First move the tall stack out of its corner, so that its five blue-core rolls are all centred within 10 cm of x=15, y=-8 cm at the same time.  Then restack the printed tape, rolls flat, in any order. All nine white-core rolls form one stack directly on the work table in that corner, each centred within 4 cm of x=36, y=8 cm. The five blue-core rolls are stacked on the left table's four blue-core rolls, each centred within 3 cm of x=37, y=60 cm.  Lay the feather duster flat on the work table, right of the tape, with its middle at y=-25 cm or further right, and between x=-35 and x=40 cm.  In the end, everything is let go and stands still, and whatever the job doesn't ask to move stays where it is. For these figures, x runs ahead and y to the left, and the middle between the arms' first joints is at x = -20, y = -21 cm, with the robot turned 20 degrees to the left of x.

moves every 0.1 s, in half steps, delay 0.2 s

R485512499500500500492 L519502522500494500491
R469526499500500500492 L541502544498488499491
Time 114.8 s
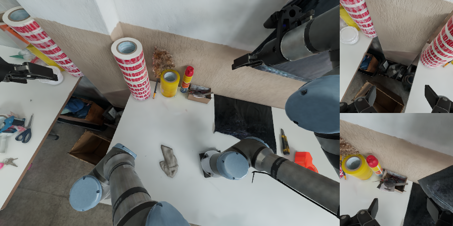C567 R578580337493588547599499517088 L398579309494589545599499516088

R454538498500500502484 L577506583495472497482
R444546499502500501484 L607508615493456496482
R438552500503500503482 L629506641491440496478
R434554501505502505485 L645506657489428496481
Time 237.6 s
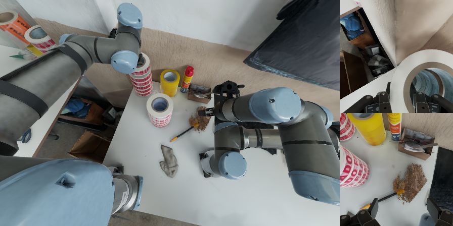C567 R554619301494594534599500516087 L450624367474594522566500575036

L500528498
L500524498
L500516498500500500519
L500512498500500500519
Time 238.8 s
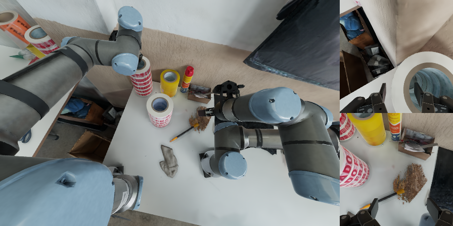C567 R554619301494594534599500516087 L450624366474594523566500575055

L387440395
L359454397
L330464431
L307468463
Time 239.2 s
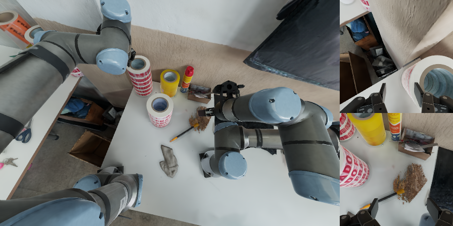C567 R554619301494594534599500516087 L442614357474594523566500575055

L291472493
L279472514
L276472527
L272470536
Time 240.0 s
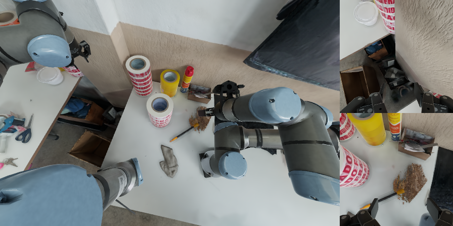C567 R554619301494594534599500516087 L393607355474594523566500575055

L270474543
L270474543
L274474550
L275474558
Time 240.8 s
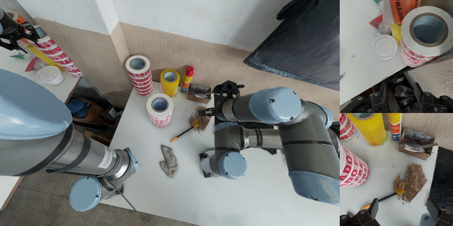C567 R554619301494594534599500516087 L339600368474594523566500575055

L412500635
L446510623
L473512588
L488512556
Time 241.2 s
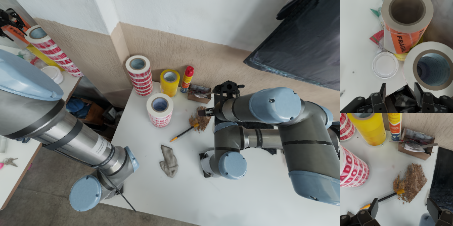C567 R554619301494594534599500516087 L321598384474594523566500575055

L495508532
L499506515
L500504508
L501502504
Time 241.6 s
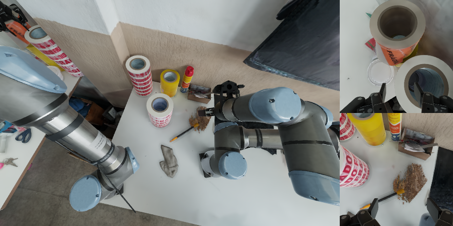C567 R554619301494594534599500516087 L319599393474594523566500575055

hold
hold
hold
hold
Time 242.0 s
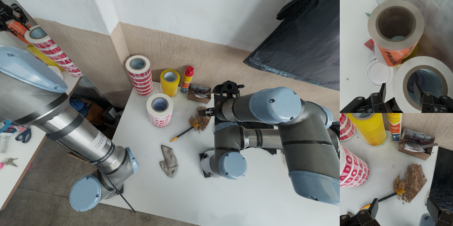C567 R554619301494594534599500516087 L319599394474594523566500575055

hold
L500534502
L501566504
L501584506
L501590504
L500570502
L500548502
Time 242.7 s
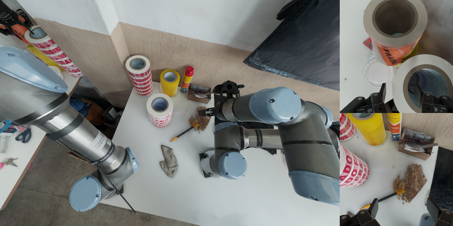C567 R554619301494594534599500516087 L319605394474594522566500575055

L500526500500500498460
L500510500500500498460
L500500500500500498460
L500496500
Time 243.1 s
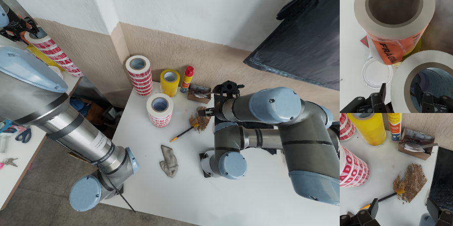C567 R554619301494594534599500516087 L319612394474594522566500575055

L497478486500500500460
L492464473500500500464
L483458446500500500464
L479452425500500502464
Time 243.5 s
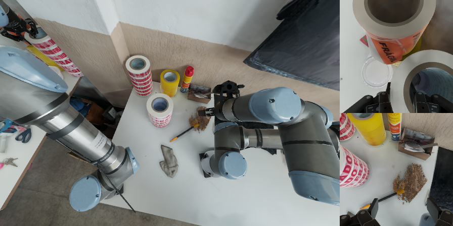C567 R554619301494594534599500516087 L319612394475594522566500575036

L478458396
L481464375
L509472352
L537480333
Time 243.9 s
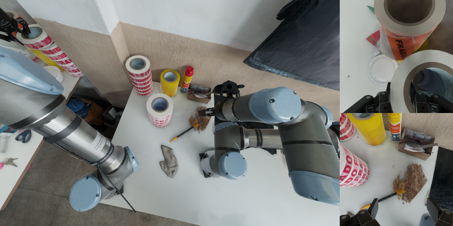C567 R554619301494594534599500516087 L317607386475594521566500575036

L585488343
L625496358
L669502387
L699506409
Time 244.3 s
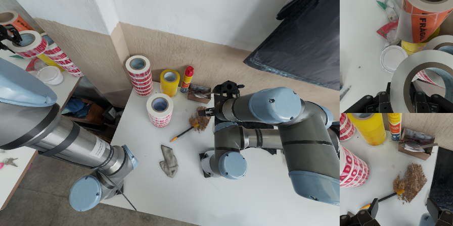C567 R554619301494594534599500516087 L320605368475594521566501575036

L720508429
L730508439
L736508445
L736508447
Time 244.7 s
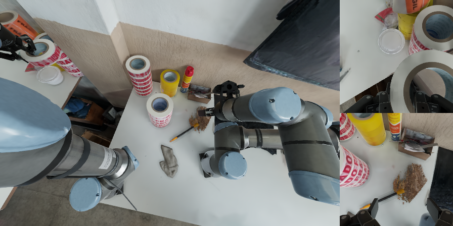C567 R554619301494594534599500516087 L343605356475594522566501575036

L739508449
L739508449
L739508449
L739510449
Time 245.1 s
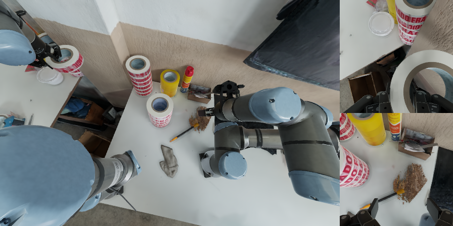C567 R554619301494594534599500516087 L371607350474594522566501575036

L739510451
L739510451
L740510465
L739510478
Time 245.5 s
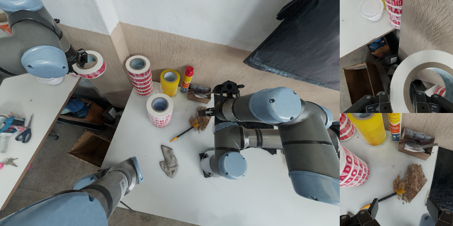C567 R554619301494594534599500516087 L400608344474594522566501575036

L726510518
L713510551
L674512603
L638518643
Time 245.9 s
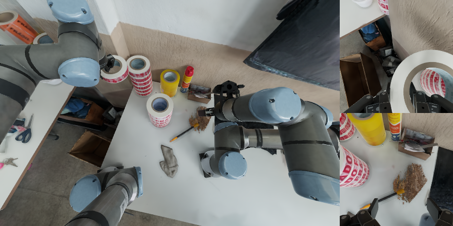C567 R554619301494594534599500516087 L428609342474594522566501575036

L595522644
L561526638
L535520599
L519514563
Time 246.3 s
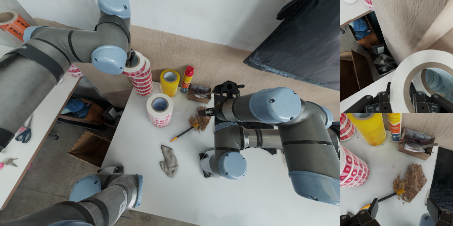C567 R554619301494594534599500516087 L446611356474594522566501575036

L509506537
L504502518
L502500510
L501498506
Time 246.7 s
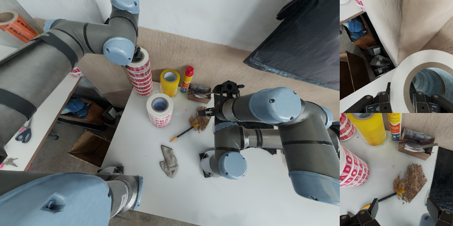C567 R554619301494594534599500516087 L449614365474594521566501575036

hold
hold
hold
hold
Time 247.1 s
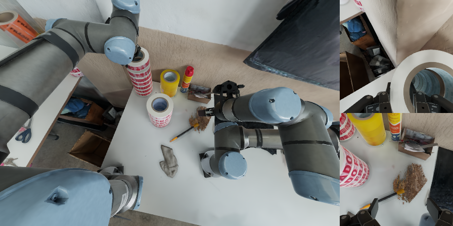C567 R554619301494594534599500516087 L450614366474594522566501575036

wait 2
L500512498
L500524498
L500532498
L500534498
L500530498
L500524500
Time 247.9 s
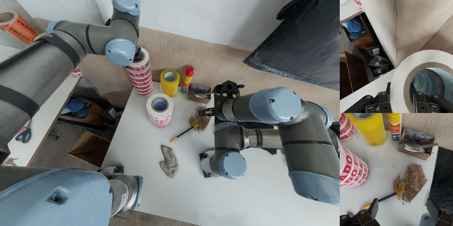C567 R554619301494594534599500516087 L450615366474594522566500575036

L500518500500500500519
L500512500500500500519
L500510498500500500519
L500508498498500499519
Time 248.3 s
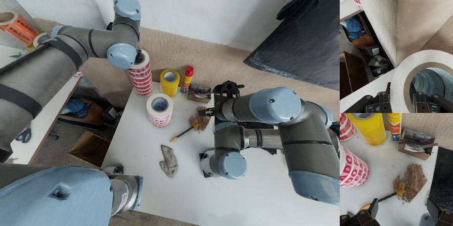C567 R554619301494594534599500516087 L450618367474594523566500575036

L499480496498500499518
L500450498
L494428485
L489412472
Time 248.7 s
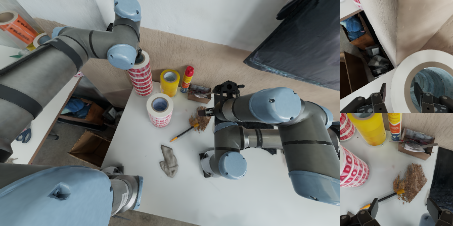C567 R554619301494594534599500516087 L450618366474594522566500575055

L456422436
L426434404
L390456396
L363476396
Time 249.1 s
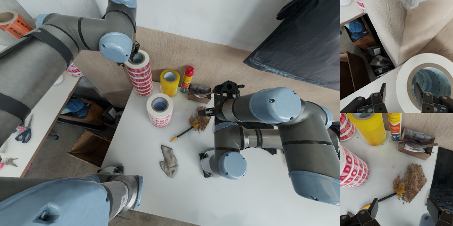C567 R554619301494594534599500516087 L448609363475594522566500575055

L332490430
L309496462
L291502493
L281504514
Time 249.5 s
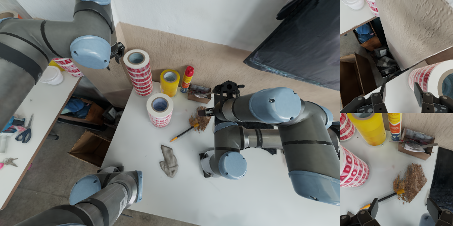C567 R554619301494594534599500516087 L432604352475594522566500575055

L276504527
L272506534
L271504539
L269504541
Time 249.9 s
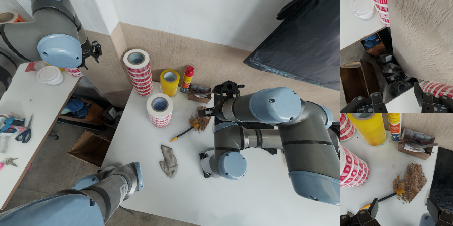C567 R554619301494594534599500516087 L407605353475594522566500575055

L269504541
L267504541
L268506543
L268506543
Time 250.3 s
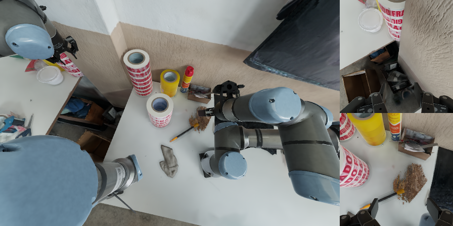C567 R554619301494594534599500516087 L379605358475594522566500575055

L272506551
L273506559
L287508582
L300508604
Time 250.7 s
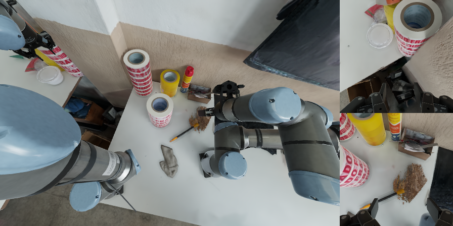C567 R554619301494594534599500516087 L352606364475594522566500575055

L335512631
L369516651
L412520644
L446524630
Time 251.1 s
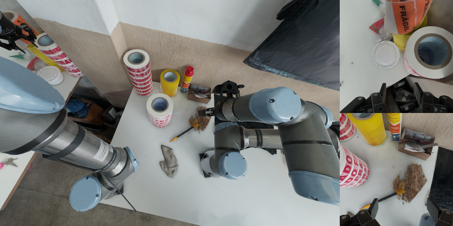C567 R554619301494594534599500516087 L328606376474594522566500575055

L472520593
L487516558
L493510532
L497506515
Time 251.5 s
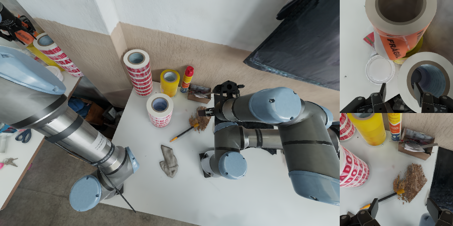C567 R554619301494594534599500516087 L319608391475594522566500575055

L499504506
L501504504
hold
hold
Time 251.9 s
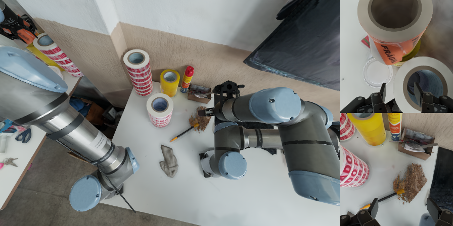C567 R554619301494594534599500516087 L319609394475594522566500575055

hold
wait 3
L502532500
L502564500
L502580501
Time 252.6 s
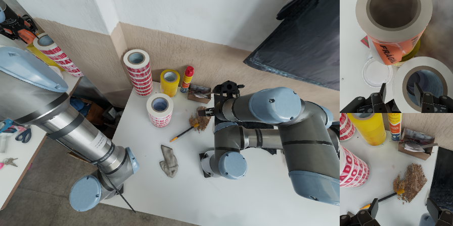C567 R554619301494594534599500516087 L319610394475594522566500575055

L502588501
L502568500
L500550500
L500526500500500500460
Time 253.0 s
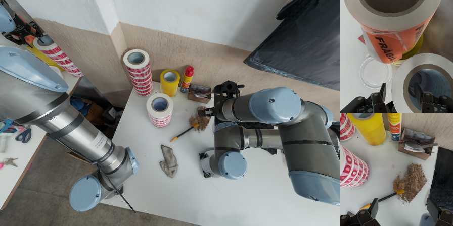C567 R554619301494594534599500516087 L319618394475594522566500575055

L500510500500500500460
L500500500500500500460
L500496500
L497482488500500500460
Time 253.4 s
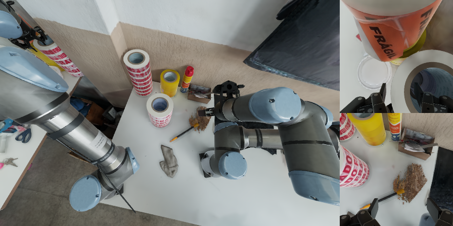C567 R554619301494594534599500516087 L319622394475594522566500575049

L495468477500500500465
L488460456500500502465
L481456437502500501465
L477458417
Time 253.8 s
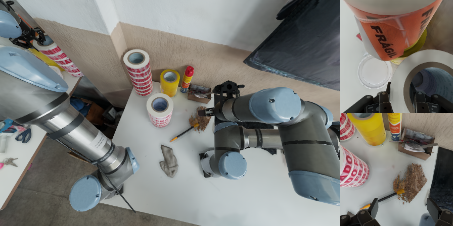C567 R554619301494594534599500516087 L319621393475594521566500575036

L475462401
L488464378
L505464355
L543466348
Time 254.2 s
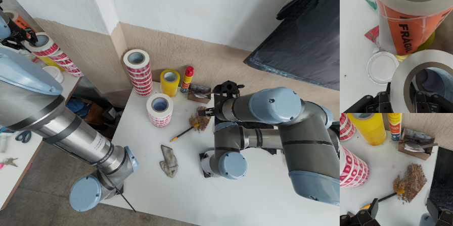C567 R554619301494594534599500516087 L317617384475594522566500575036

L575468347
L624470371
L662472393
L692474417
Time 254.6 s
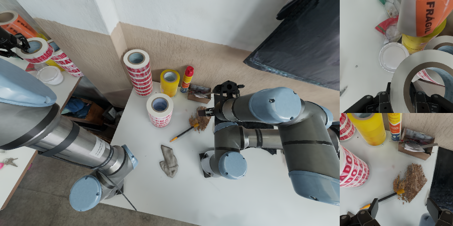C567 R554619301494594534599500516087 L321613367475594522566500575036

L710474433
L719474443
L724474448
L725476452
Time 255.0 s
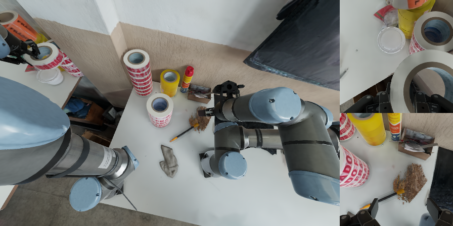C567 R554619301494594534599500516087 L342610356475594522566500575036

L727476452
L727476452
L727476452
L727476452
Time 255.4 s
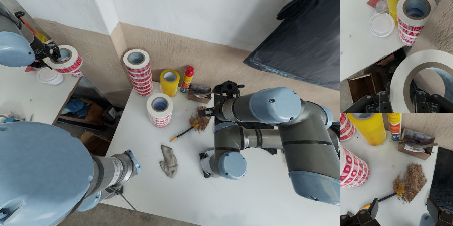C567 R554619301494594534599500516087 L369607350475594522566500575036

L727476452
L727476454
L728476456
L728480472
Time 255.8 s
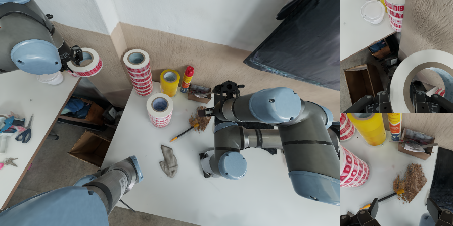C567 R554619301494594534599500516087 L397604345474594522566500575036

L729482488
L713486527
L697486561
L658494607
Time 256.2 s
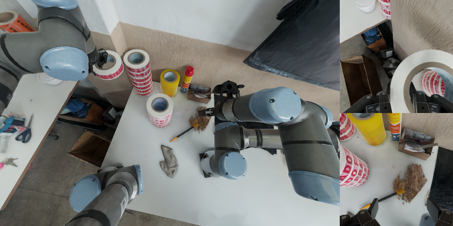C567 R554619301494594534599500516087 L424602341474594522566500575036

L625500641
L584506643
L555512633
L530512596
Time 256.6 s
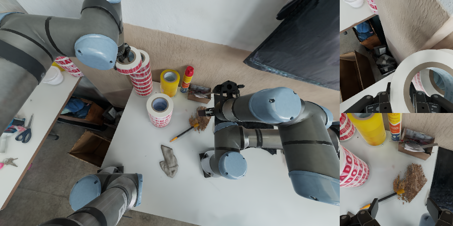C567 R554619301494594534599500516087 L444602352474594522566500575036

L516508562
L508504533
L504500518
L502498510
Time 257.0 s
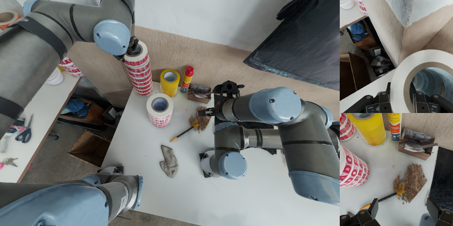C567 R554619301494594534599500516087 L449603365474594522566500575036

L501498506
L501496504
hold
hold
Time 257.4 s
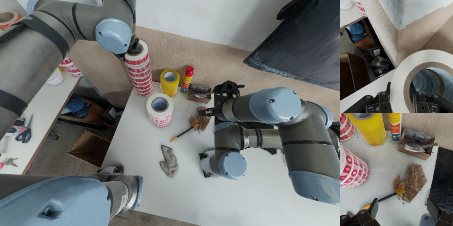C567 R554619301494594534599500516087 L450603366474594522566500575036

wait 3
L500514498
L500526498
L500532498
L500534498
